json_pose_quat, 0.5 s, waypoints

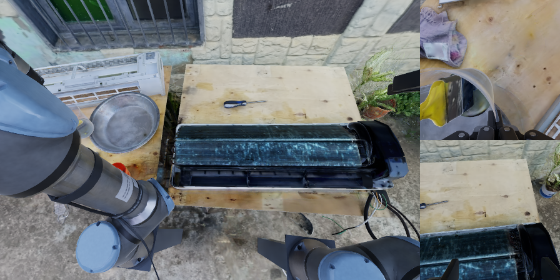R 376 -370 424, 47 -1 -88, -1 -100 1, 88. L 419 633 188, -5 -2 -100, 66 75 -5, 4. Camera 77 3 761, 41 9 -91, 11 -99 -5
{"right": {"position": [0.376, -0.370, 0.424], "rotation": [0.006, 0.970, -0.003, 0.242], "gripper": 0.088}, "left": {"position": [0.419, 0.633, 0.188], "rotation": [0.019, -0.355, -0.935, 0.018], "gripper": 0.004}}

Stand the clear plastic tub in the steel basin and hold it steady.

{"left": {"position": [0.432, 0.561, 0.187], "rotation": [-0.005, 0.019, -0.999, 0.029], "gripper": 0.000}}
